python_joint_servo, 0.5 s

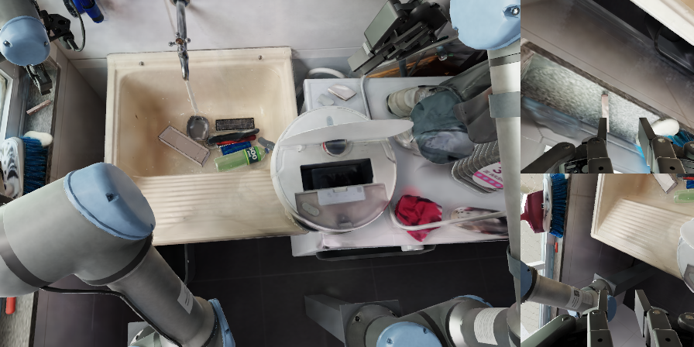R joints -78 -96 -59 -119 131 -6, 465 -139 557, -19 62 -76, 21 -73 -65, 26. L joints -66 -124 -66 -83 108 81, 668 527 206, -17 26 -95, -85 -53 0, 30. Camera 189 47 980, 27 -6 -96, -7 -100 4
right.servo_j([-1.355, -1.676, -1.025, -2.074, 2.281, -0.101])
right.gripper.move(0.026)
left.servo_j([-1.154, -2.159, -1.147, -1.449, 1.884, 1.410])
left.gripper.move(0.030)

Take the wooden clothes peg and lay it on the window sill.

finish()
